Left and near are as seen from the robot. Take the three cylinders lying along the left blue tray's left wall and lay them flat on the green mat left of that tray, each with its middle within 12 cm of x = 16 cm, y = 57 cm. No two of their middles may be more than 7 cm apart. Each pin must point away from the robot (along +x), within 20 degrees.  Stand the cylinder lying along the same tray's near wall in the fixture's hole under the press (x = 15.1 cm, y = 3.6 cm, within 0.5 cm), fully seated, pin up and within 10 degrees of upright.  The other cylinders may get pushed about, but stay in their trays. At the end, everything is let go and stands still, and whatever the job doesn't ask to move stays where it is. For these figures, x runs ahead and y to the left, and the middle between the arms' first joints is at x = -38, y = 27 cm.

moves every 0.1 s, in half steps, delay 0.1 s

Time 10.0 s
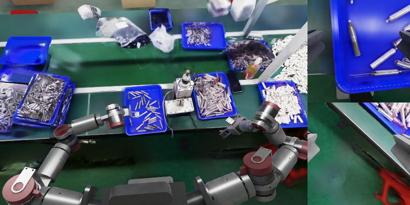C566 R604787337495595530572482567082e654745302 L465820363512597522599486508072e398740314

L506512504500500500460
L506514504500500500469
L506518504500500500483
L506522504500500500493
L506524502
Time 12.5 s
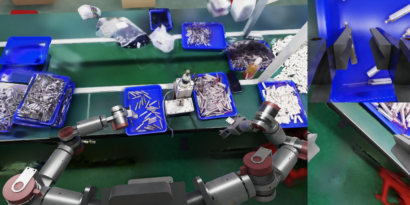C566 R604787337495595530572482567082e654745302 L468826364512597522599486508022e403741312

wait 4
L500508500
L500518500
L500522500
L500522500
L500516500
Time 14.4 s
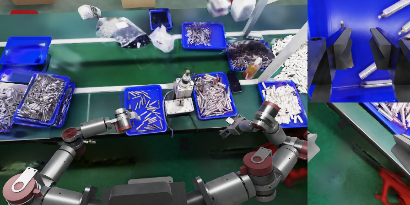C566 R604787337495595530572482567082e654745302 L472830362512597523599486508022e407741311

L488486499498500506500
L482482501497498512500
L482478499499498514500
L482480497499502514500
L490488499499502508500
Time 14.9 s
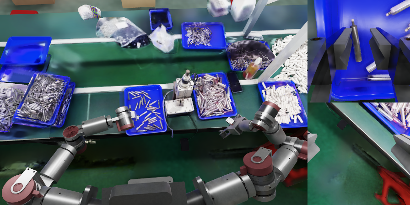C566 R604787337495595530572482567082e654745302 L468826361504598521599494509022e409738312

L498496502
L500500500
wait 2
L502506496500498500500
L503512492500496500500
L503514490500494500500
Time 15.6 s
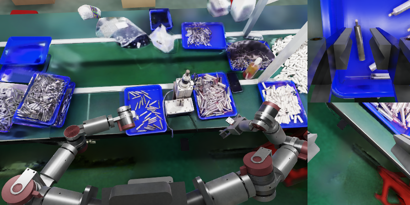C566 R604787337495595530572482567082e654745302 L468826361501598521599496511022e411737312

L503514488
L503514488500496500500
L503516488500494500500
L503520492
L502522496e500498500
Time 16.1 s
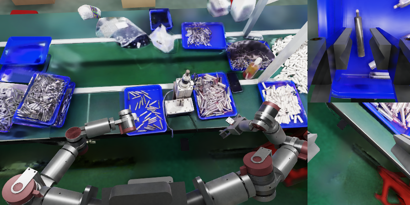C566 R604787337495595530572482567082e654745302 L469830358500598521599496515022e412739310

L500518498e498496502
L498510502
L500504502
hold
L500500500500500500478
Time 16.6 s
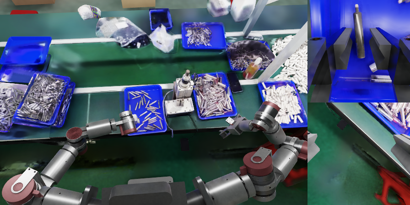C566 R604787337495595530572482567082e654745302 L469833358500598521599496515022e412739310

L500500500500500500478
L500500500500500500490
L500500500500500500491
L500500500500500500491
L500500500500500500491
L500488500
L500476500
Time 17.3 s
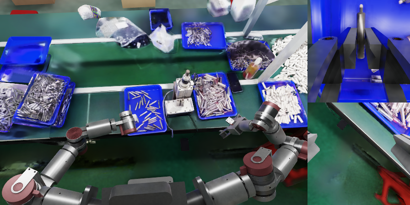C566 R604787337495595530572482567082e654745302 L469832358500598521599497515010e412738310

L500482502
L496482502
L492476499
L492482501
L490482501e483484513
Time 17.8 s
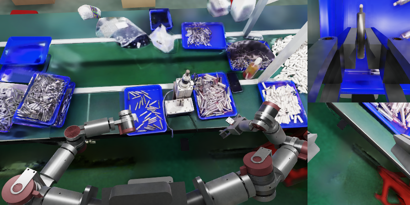C566 R604787337495595530572482567082e654745302 L468827357500598521599497514010e410736312

L488478499e479480515
L490482503
L488484503
L484480499
L486484501
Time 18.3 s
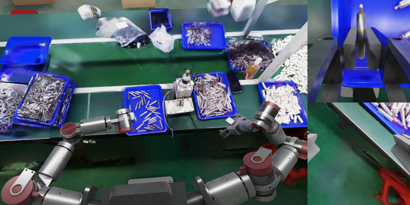C566 R604787337495595530572482567082e654745302 L466823357500598521599497514010e407734314

L494494502
hold
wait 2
L488502505e488502503
L457512513500502500491e457506507
L414522522500504500491e421508509
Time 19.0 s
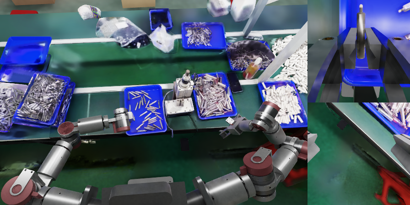C566 R604787337495595530572482567082e654745302 L461822358501598521599496514010e399734315

L374532523498504502491e389510506
L346534520496504504491e372508497
L337534507496504504491e363504487
L338530493496504504491e363498475
L353524482e378494468
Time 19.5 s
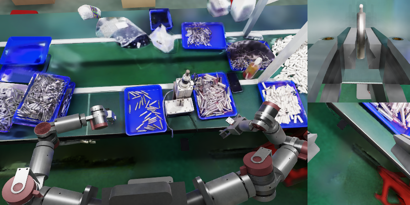C566 R604787337495595530572482567082e654745302 L426830361500598519600498507010e373735314

L383516480498502502491e404492467
L425510485e443494478
L468504492e479498491
L492502497
hold
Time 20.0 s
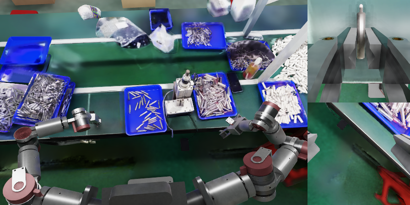C566 R604787337495595530572482567082e654745302 L409832358500598518600499506010e357734309

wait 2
L500506500
L500510500
L500510500
L500506500
hold
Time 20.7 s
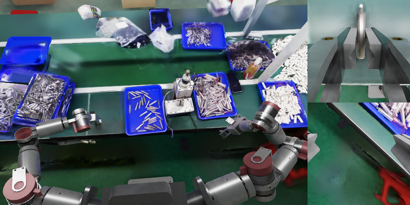C566 R604787337495595530572482567082e654745302 L409833358500598518600499506010e357734309

hold
L500502500500500502514
L500502500500500502507
L500500500500500500505
hold
hold
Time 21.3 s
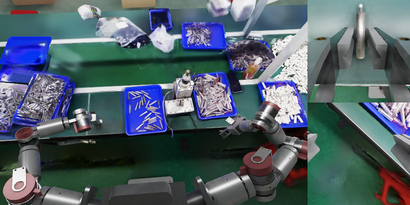C566 R604787337495595530572482567082e654745302 L410834358499598518600500506017e358734309

hold
L500490500
L500480500
L500476500500500500504
L500476502
L500486502
L500494502
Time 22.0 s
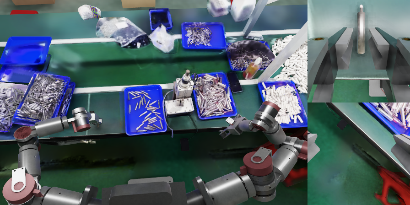C566 R604787337495595530572482567082e654745302 L409830358499599517600500505020e357733310

hold
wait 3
L505500508502500500500e504502500
L521498538508498499500e518508505
L545496573518496495500e537518511
L569490601524496494500e555526512
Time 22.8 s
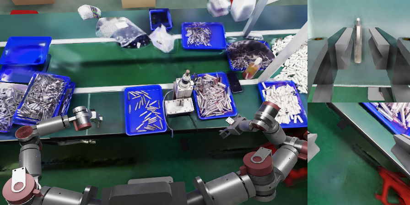C566 R604787337495595530572482567082e654745302 L413828367499597524600499508020e362734311

L584488614529496492500e573532513
L596484617533496492500e584534510
L601480613533496492500e594536504
L603480601531496492500e600538497
L601484581528496494500e603536489
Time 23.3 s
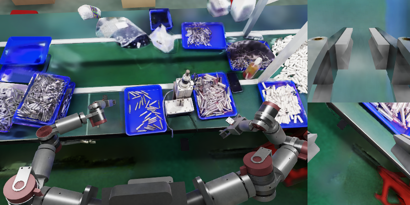C566 R604787337495595530572482567082e654745302 L435823398504586551599489512020e382742312

L596488561524498498500e602532481
L589494540520502499500e596526476
L581498524518502499500e582522474
L565502510514502501500e568516475
L550504501508504503500e552510479
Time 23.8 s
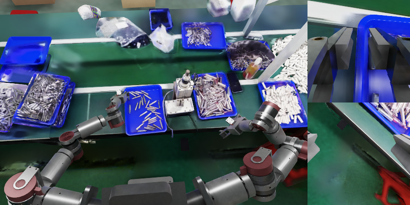C566 R604787337495595530572482567082e654745302 L455821409504574567599486510020e403748308

L532504498e531506486
L514502497e513504493
L504502498
hold
hold
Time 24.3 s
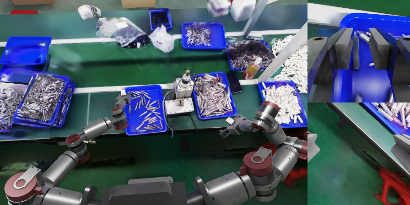C566 R604787337495595530572482567082e654745302 L459821409504574568599486509020e410749305

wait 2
L510504499
L520508501
L518512501
L512514499
L506518498
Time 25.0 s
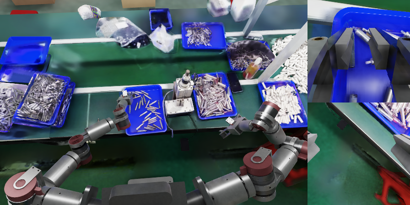C566 R604787337495595530572482567082e654745302 L461824409504574567599486509020e413749304

L504520500
L504518498e502498500
L506512494e498498502
L505506488
L507502480
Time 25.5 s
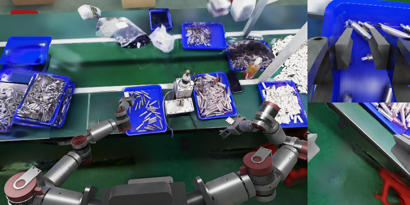C566 R604787337495595530572482567082e654745302 L464827408505573568599486508020e415748303

L510504477
L511504479
L509502485
L511502489e494496506
L513502489e498494506
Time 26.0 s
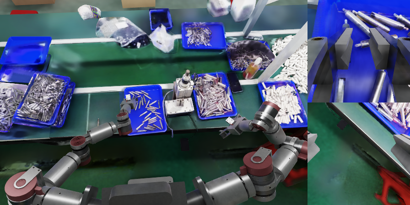C566 R604787337495595530572482567082e654745302 L466827404505573568599486508020e414750303

L511500489
L509502489
L502494494
L498488498
L490484499500500506500
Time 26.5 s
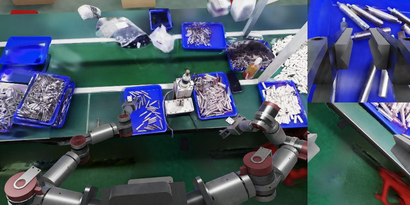C566 R604787337495595530572482567082e654745302 L468827401505574567599486508020e414748304

L480482499499500512500
L480478499501500512500e499480514
L480478501499500512500e503476514
L486486505499500510500
L498494502
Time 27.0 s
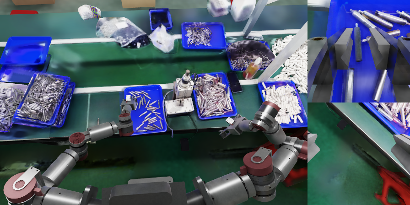C566 R604787337495595530572482567082e654745302 L463823401497574567600496508020e413746306

hold
hold
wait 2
L500508500
L500518498
L500522498
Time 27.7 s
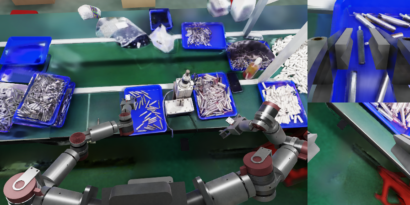C566 R604787337495595530572482567082e654745302 L463823401496574567600497509020e414745306

L500522496
L502522496
L504524498
L506520498
L508514499
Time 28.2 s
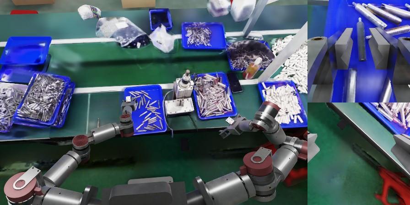C566 R604787337495595530572482567082e654745302 L463829401496574567600497509020e417747303

L506506500e508492503
L504502498e500492506
L500500500500500498479
L500500500500500500479
L498500502500500500490
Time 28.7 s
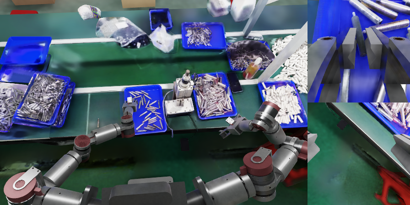C566 R604787337495595530572482567082e654745302 L464830401497574567600497508011e419746303

L498500500500500500490
L498500500500500500490
L500488500
L500476500
L498482502
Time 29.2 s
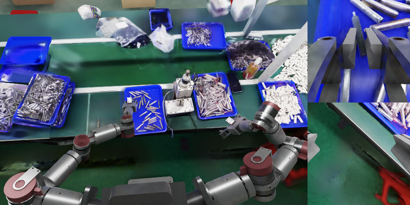C566 R604787337495595530572482567082e654745302 L465829400497575567600497508011e417746304

L494480504
L492476499
L492480501
L490482503
L488478501e477482520
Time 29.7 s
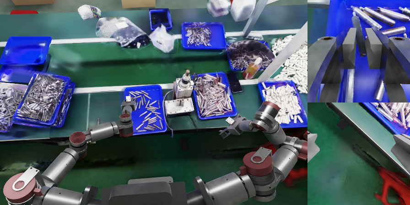C566 R604787337495595530572482567082e654745302 L464825400497575567600497508011e413744307

L490482501e481482517
L484480505
L482478501
L486486501
L494494502
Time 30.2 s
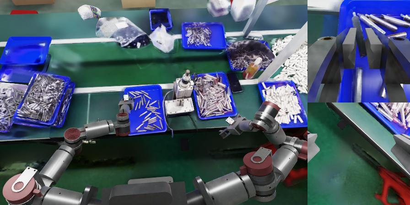C566 R604787337495595530572482567082e654745302 L460820400497575567600497508011e408741310

hold
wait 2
L496500502e496500502
L486502501502502502490e484502503
L472504502506504504490e468504506
L458508499506506506490e449506509
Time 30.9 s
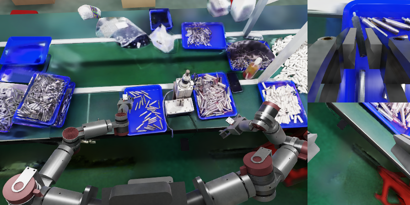C566 R604787337495595530572482567082e654745302 L459819400498573568600497507011e404741311

L444514494505510508490e435506508
L435518488505512508490e419506507
L426524475503512508490e412506502
L421528460501512508490e406504498
L417530448500512506490e400500491
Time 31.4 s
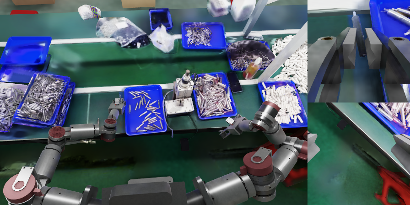C566 R604787337495595530572482567082e654745302 L445823396500570571600503497011e386743312

L418530434498512504490e399498485
L421528422496512504490e401494479
L424526415494510502490e408490474
L432520411492508499490e414488472
L440514412492506497490e422486469
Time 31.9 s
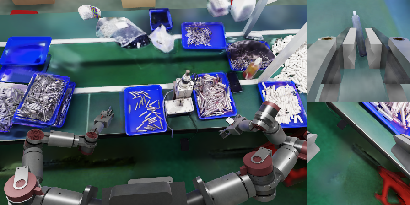C566 R604787337495595530572482567082e654745302 L426830374508573568599504485011e361741307

L451508421492504495490e434486469
L460502433492504497490e446486474
L469500448494502498490e461490479
L482500469e477494486
L493500489e492498495
